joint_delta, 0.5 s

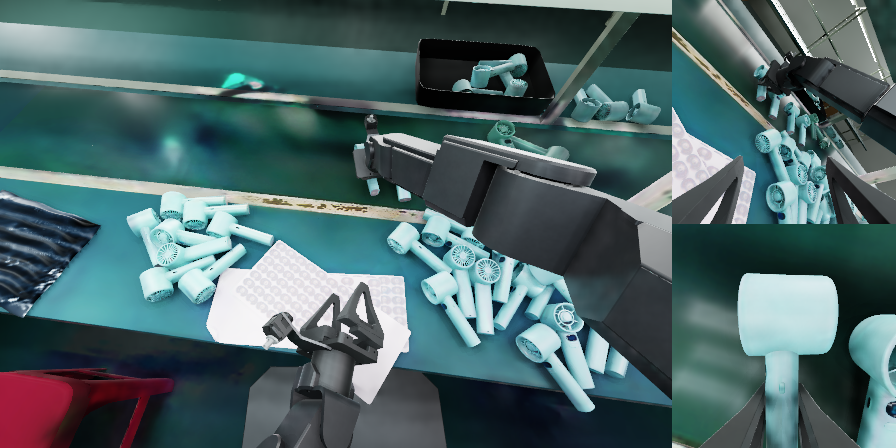R joints -53 0 80 -27 -73 -18 34, 722 -59 38, 43 8 -90, 17 -98 -1, 22. L joints -24 -11 -48 116 51 29 23, 348 8 190, 96 -22 -18, 1 -61 79, 65. Torso joints 39. Base. Camera 217 26 636, 50 0 -87, 0 -100 0

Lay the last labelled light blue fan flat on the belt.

R506494500531499521488478 L500500500500500500500501 B500500500
